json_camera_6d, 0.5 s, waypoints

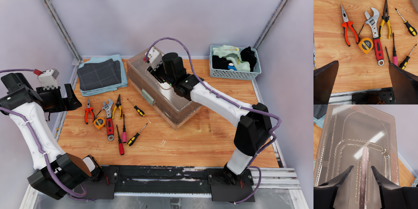R 8 -161 796, -48 -49 73, 66 -75 -6, 31. L -363 0 712, 17 -19 97, 98 -10 -20, 88. Camera 854, -2 -50 -86
{"right": {"position": [0.008, -0.161, 0.796], "rotation": [-0.574, -0.453, -0.683, 0.664, -0.745, -0.063], "gripper": 0.031}, "left": {"position": [-0.363, 0.000, 0.712], "rotation": [-0.132, -0.976, -0.171, 0.976, -0.098, -0.196], "gripper": 0.088}}

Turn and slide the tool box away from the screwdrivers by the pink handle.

{"right": {"position": [0.010, -0.162, 0.799], "rotation": [-0.571, -0.453, -0.685, 0.670, -0.739, -0.069], "gripper": 0.000}, "left": {"position": [-0.363, 0.000, 0.712], "rotation": [-0.132, -0.976, -0.171, 0.976, -0.098, -0.196], "gripper": 0.088}}
